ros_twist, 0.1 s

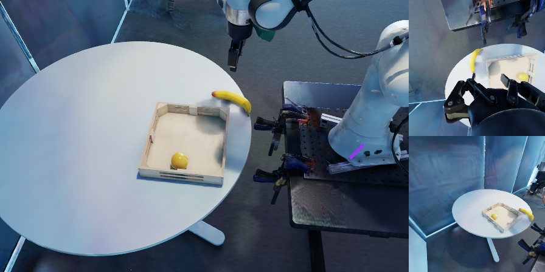R 399 -154 263, -1 -6 -100, 20 98 -6, 71. Camera 416 628 906, 7 -59 -80, -99 -11 0

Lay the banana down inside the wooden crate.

twist: {linear: {x: -0.019, y: -0.068, z: -0.104}, angular: {x: 0.07, y: 0.00, z: -0.15}}
gripper: {position: 0.072}
